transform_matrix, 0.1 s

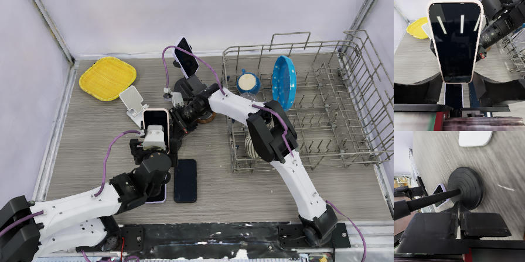R 331 117 34, -20 73 -65, 61 -43 -67, 0. L 255 158 131, 95 0 -30, -1 -100 -4, 75. Camera -161 16 945, 50 2 -87, -1 -100 -3
right matrix: 0.766 0.611 -0.199 0.331 0.531 -0.427 0.732 0.117 0.362 -0.667 -0.652 0.034; gripper: 0.000
left matrix: 0.299 -0.011 0.954 0.255 -0.043 -0.999 0.002 0.158 0.953 -0.042 -0.300 0.131; gripper: 0.075

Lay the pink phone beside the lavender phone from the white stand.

right matrix: 0.773 0.608 -0.183 0.332 0.545 -0.487 0.682 0.106 0.325 -0.627 -0.708 0.006
left matrix: 0.380 -0.015 0.925 0.248 -0.056 -0.998 0.007 0.160 0.923 -0.054 -0.380 0.130; gripper: 0.035
